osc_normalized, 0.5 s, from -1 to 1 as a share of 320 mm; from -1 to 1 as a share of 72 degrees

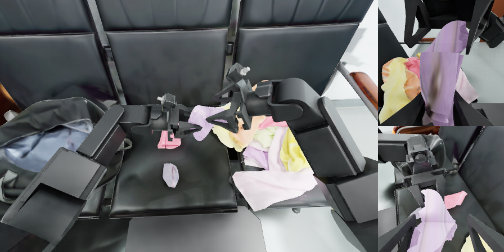R 480 -41 344, 26 81 -53, 95 -32 -2, 71. L 477 -7 281, -1 -100 -9, -100 1 1, 32. Base. Camera 219 24 695, 51 0 -86, 0 -100 0

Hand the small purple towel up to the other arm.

[-0.054, -0.312, -0.145, -0.298, 0.099, -0.010, -0.20, 0.014, 0.425, 0.091, 0.159, -0.015, 0.036, 1.00, 0.000, 0.000, 0.000]
